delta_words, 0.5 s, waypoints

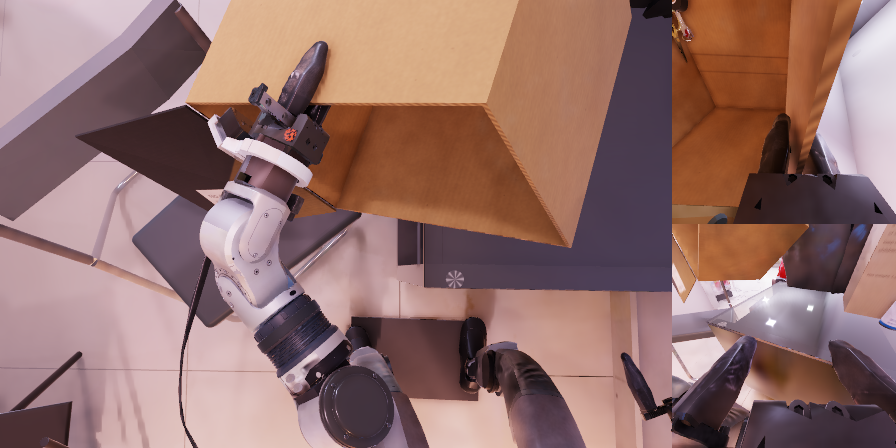R 429 746 -117, -33 25 91, 94 1 34, 79. L -24 433 185, 43 4 90, -52 -80 29, 4. Camera 846, -3 100 9, 100 3 0

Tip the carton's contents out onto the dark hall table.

R right 0 tipaway 0 L right 2 up 10 tipaway 2 close 4
